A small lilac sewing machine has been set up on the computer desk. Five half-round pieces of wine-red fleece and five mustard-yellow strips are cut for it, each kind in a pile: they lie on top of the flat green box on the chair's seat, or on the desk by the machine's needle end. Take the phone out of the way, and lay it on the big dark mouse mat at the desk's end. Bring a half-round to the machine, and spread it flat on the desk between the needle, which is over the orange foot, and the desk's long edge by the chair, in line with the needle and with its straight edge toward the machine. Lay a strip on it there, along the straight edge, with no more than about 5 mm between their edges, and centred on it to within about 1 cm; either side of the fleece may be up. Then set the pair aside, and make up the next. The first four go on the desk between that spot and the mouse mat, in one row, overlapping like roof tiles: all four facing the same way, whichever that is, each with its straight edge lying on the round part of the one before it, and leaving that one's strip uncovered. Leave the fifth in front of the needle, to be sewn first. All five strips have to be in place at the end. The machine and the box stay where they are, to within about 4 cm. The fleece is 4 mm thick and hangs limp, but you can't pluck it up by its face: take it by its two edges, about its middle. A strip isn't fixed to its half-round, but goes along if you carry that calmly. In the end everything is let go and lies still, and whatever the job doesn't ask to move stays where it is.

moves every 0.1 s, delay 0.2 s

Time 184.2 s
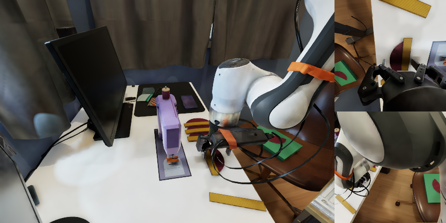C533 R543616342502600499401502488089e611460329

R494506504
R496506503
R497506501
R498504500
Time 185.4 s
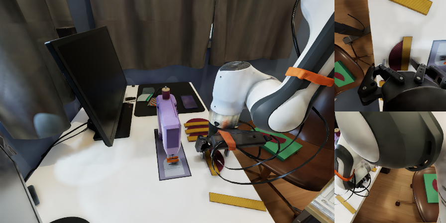C533 R542617343500600500401500488089e610461329

hold
hold
hold
R501500500500500499472
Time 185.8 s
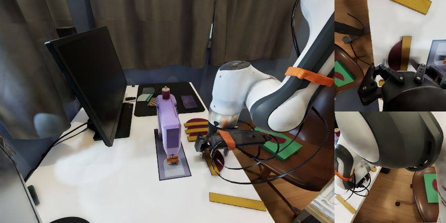C533 R542617343500600500401500488089e610461329

R501500500500500499472
R501500500500500499475
R501500499500500499486
R501500499500500499491
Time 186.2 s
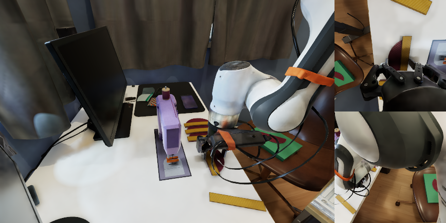C533 R542617343500600500401500487069e610461329

R501500499500500499492
R501500499500501500492
hold
hold
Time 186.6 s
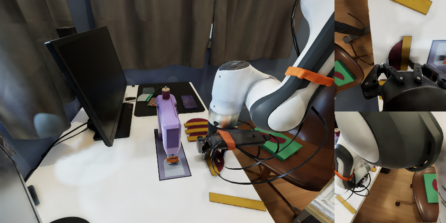C533 R542617343500600500401500487069e610461329

hold
hold
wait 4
R501490500
R501480500
